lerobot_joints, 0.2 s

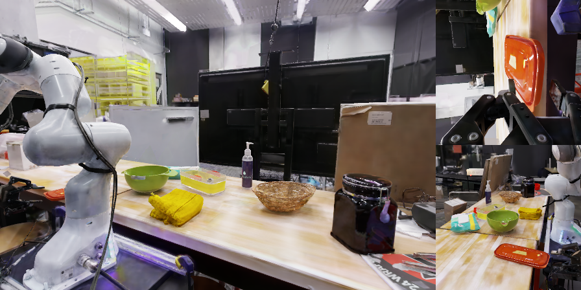R joints 77 38 37 -126 -64 73 80, 63 385 28, 95 -22 -22, -22 5 -98, 49. Camera -396 -593 340, 89 43 -14, 43 -90 0
{"j1.pos": 77.0, "j2.pos": 38.0, "j3.pos": 37.1, "j4.pos": -126.1, "j5.pos": -64.0, "j6.pos": 72.8, "j7.pos": 80.5, "grip.pos": 56}

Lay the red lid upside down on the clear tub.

{"j1.pos": 79.3, "j2.pos": 41.1, "j3.pos": 35.5, "j4.pos": -124.5, "j5.pos": -65.8, "j6.pos": 70.7, "j7.pos": 81.7, "grip.pos": 55}
